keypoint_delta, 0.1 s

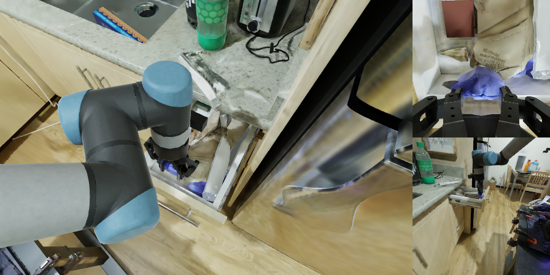R -88 548 183, -11 98 -17, 88 2 -47, 41. Camera 640, 0 89 45, 100 0 0

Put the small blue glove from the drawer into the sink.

R500495502536501481465499519
